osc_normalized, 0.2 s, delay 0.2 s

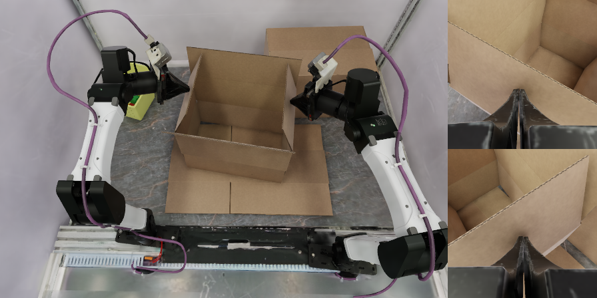R 343 -106 327, 57 76 -31, 79 -61 -4, 0. L 354 196 333, 47 -84 -26, -86 -50 5, 0. Camera -166 -6 977, 46 10 -88, 13 -99 -4

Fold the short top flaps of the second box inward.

[0.006, 0.073, -0.098, 0.070, -0.059, 0.060, 0.99, -0.009, -0.075, -0.097, -0.084, -0.041, -0.061, 1.00]
